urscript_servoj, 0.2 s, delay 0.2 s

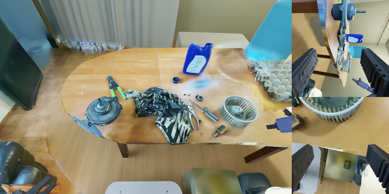R joints -80 41 134 -138 78 126 16, 375 -505 140, 34 9 -94, 14 -99 -5, 53. L joints 142 109 -93 -139 -81 45 9, 197 292 110, 85 -49 -22, 19 -11 98, 43. Base. Head 0 52. Camera 133 0 612, 63 -1 -78, -1 -100 1
servoj([-1.3894, 0.7160, 2.3385, -2.4032, 1.3690, 2.1937, 0.2720]) # right
rq_move(89) # right
servoj([2.4728, 1.9095, -1.6202, -2.4306, -1.4072, 0.7935, 0.1564]) # left
rq_move(123) # left
set_base([0.000, 0.000, 0.0000])
set_head([-0.0002, 0.9057])

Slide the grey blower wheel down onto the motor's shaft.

rq_move(92) # right
rq_move(129) # left
set_base([0.019, 0.000, 0.0000])
set_head([0.0000, 0.9038])
